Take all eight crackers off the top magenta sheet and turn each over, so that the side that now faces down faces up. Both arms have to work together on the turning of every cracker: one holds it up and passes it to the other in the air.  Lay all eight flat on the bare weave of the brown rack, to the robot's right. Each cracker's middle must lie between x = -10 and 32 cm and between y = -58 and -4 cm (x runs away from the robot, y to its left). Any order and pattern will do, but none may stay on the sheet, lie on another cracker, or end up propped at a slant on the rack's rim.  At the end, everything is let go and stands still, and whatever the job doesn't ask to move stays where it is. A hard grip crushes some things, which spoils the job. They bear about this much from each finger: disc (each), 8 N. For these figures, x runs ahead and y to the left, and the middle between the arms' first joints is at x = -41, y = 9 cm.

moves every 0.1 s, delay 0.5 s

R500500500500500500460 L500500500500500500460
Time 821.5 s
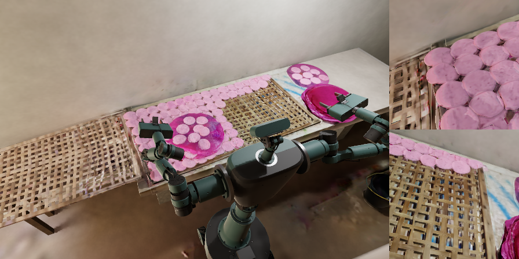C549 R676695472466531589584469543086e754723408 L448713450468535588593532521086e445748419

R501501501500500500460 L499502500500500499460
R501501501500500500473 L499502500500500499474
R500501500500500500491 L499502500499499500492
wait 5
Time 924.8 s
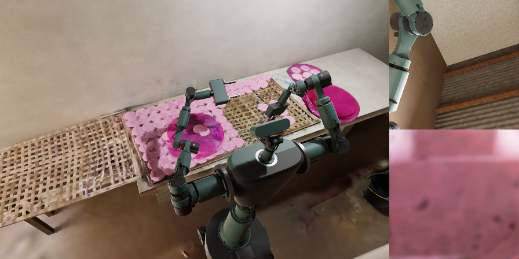C549 R634782510484599494584517551065e633665460 L568716518597495522477461589082e485741433

hold
R500507500e498503503
R500522500e498508511
R500525500e498509513
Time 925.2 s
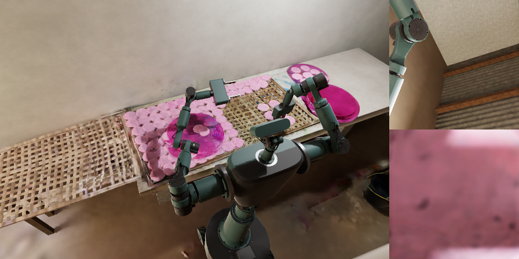C549 R645781511499600500586501551065e628666456 L568716518597495522477461589082e485741433

R500512499e499505506
R501502500
hold
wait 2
L502504496501501503500e499499500
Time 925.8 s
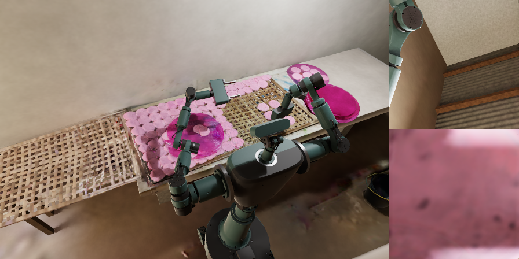C549 R645788511500600500586500551065e627668459 L568716518597495522477461589082e485741433

L508517484503505512500e498496501
L513535471504510523500e496490502
L510553461505514533500e495484503
L497568457505515542500e494481503
L476576460504514548500e493480503
L454577465503511552500e494479503
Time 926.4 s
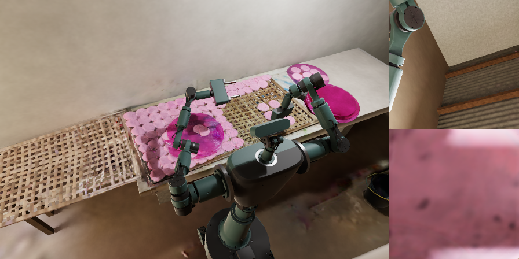C549 R645789511500600500586501551065e627668459 L569717516598498520481459589082e485741433

L435567473502507553500e494480502
L422550482503505551500e495480501
L419531489504502547500e496482501
L428515492504499540500e497486500
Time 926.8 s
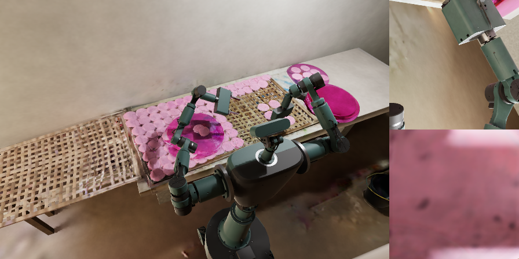C549 R645789511500600500586501551065e627668459 L570742499587549502524455586082e483735434

L444504495503498530500e498489500
L467500498502499517500e499493500
L489499499501500506500e499498500
hold
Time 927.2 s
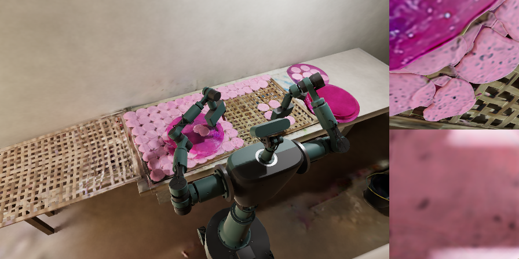C549 R645789511500600500586501551065e627668459 L541768489527596499557485580082e481726435

hold
hold
hold
L498509501e498506500
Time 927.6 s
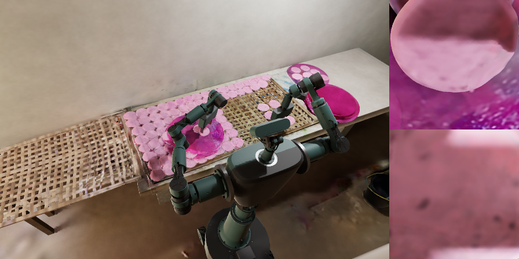C549 R645789511500600500586501551065e627668459 L522771487490599503558503581082e480722435

L496526502e493515499
L496529501e492517499
L497514500e496509499
L499503500
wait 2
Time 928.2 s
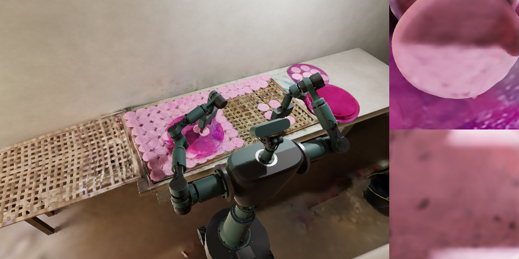C549 R645789511500600500586501551065e627668459 L521775488489599504559503581082e479724435

hold
R500500500500500500514 L500500500501499500495
R500500500500500500514 L500500500501499500495
R500500500500500500505 L500501500500500500495
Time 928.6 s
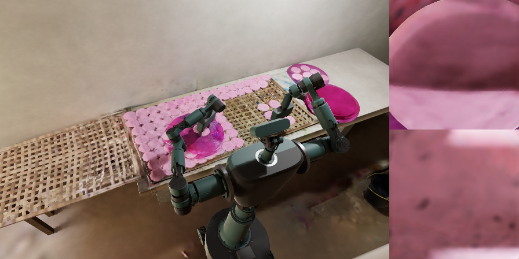C549 R645789511500600500586501551065e627668459 L519780487489599503558504581082e477727435

L500500500500500500495
L500500500500500500495
L500500500500500500495
L500500500500500500495
L500500500500500500495
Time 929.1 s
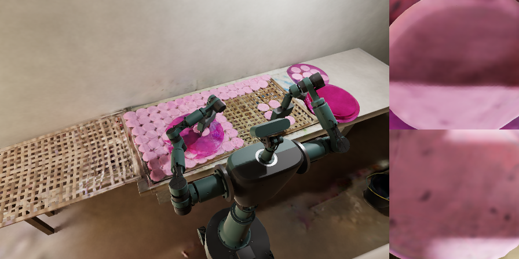C549 R645789511500600500586501551079e627668459 L520779488489599504558503582078e477727435

L500500500500500500495
L500500500500500500495
hold
hold
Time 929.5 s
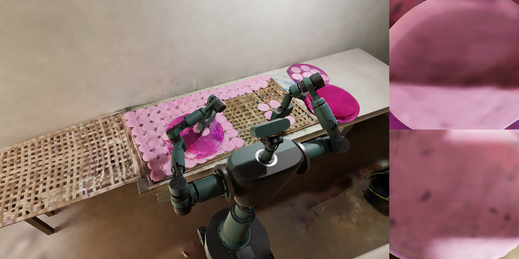C549 R645789511500600500586501551079e627668459 L519779488489599504558503582070e477727435

hold
hold
hold
hold
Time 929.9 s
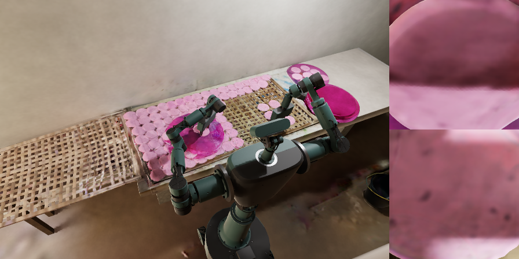C549 R645789511500600500586501551079e627668459 L519779488489599504558503582066e477727435

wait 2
R500495500 L500495500
R500488500 L500490500
R500486500 L500488500
R500486500 L500488500e510510501
R500486500 L500488500e513514501
R500486500 L501490500
R500486500 L501489500
R500489500 L500490500
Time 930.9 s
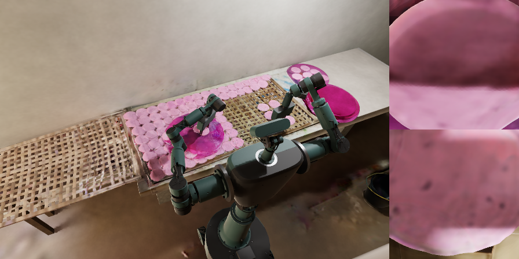C549 R646786511499600499586501551079e627667458 L519777488489599504557503582066e478727435

R500496500 L500496500e509508500
Le508511500
hold
hold
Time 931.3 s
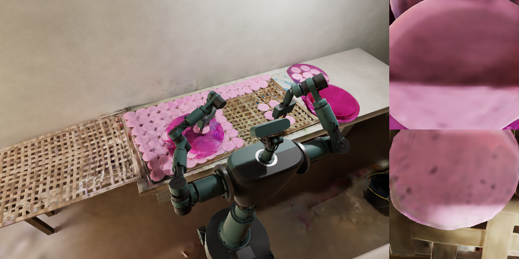C549 R646779511499600499586501552079e627665455 L519771488489599504557503582066e481729435

hold
hold
hold
L506501500499500497500e501501500
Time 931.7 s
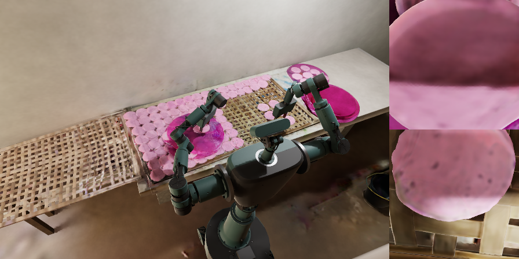C549 R646778511499600499586501552079e627665454 L519770488489599504557503582066e483730435

L522502502498501488500e501502500
L544501505497502476500e501504499
L562493508496502465500e502507499
L575479512497500456500e502509499
L579460516497497450500e502510498
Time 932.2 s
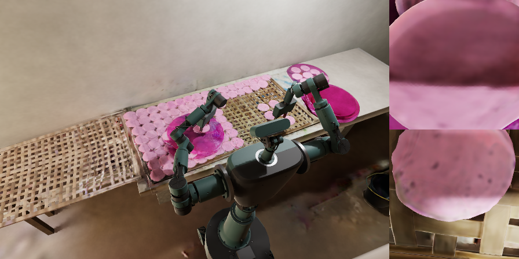C549 R646778511499600499586501551079e627665454 L520770488490599504557503582066e483730435

L571441523497493448500e504510498
L556426531496490448500e505510498
L535420538496487450500e506510498
L515424542496485455500e504511498
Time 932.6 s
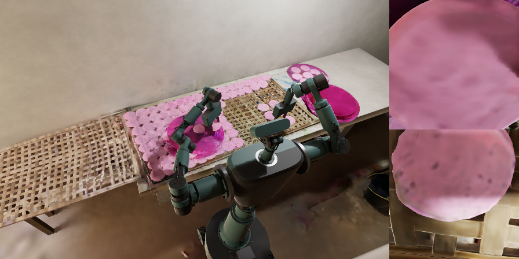C549 R646778511499600499586501551079e627665454 L541768491531595499556482581066e484731435

L499438539495486463500e504508498
L491456532495489473500e504505499
L492475520497493485500e503501499
L496492507498498495500e501500500
